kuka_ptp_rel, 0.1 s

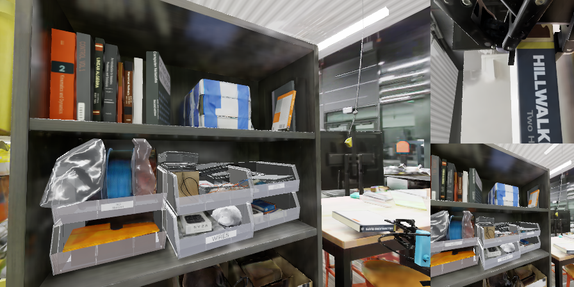R joints 35 -99 -107 -104 34 156 -45, 695 257 58, 37 93 5, -3 7 -100, 38. Camera -534 89 446, 61 79 3, 79 -61 0

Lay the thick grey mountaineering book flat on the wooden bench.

PTP_REL {A1 2.05, A2 0.95, A3 -1.83, A4 2.82, A5 0.66, A6 -3.41, A7 0.33}
GRIP(0.0)
